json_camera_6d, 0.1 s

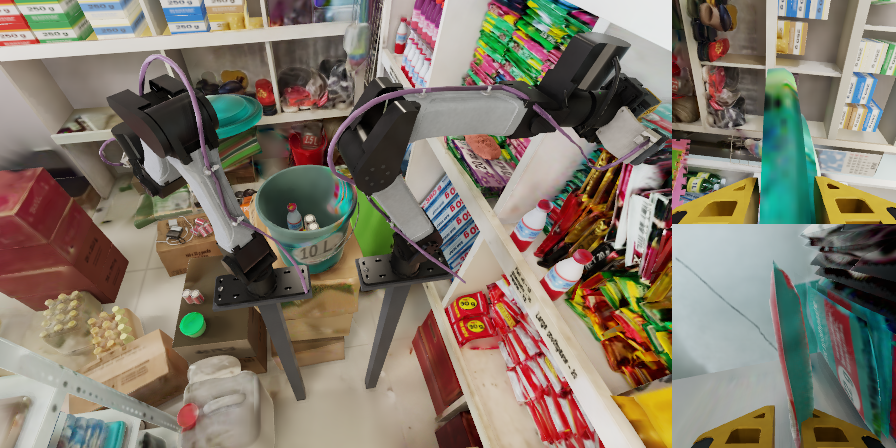R 514 -188 531, 98 -3 20, -15 55 82, 7. L -426 -241 815, -12 -71 70, -10 -69 -72, 23. Camera 638, 0 -65 -76
{"right": {"position": [0.514, -0.188, 0.531], "rotation": [0.139, 0.837, -0.529, -0.153, 0.546, 0.824], "gripper": 0.007}, "left": {"position": [-0.426, -0.241, 0.815], "rotation": [-0.988, 0.154, -0.013, -0.098, -0.691, -0.716], "gripper": 0.023}}

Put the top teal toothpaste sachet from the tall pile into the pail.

{"right": {"position": [0.512, -0.189, 0.528], "rotation": [0.130, 0.836, -0.533, -0.146, 0.548, 0.824], "gripper": 0.000}, "left": {"position": [-0.426, -0.241, 0.814], "rotation": [-0.988, 0.154, -0.013, -0.098, -0.691, -0.716], "gripper": 0.000}}
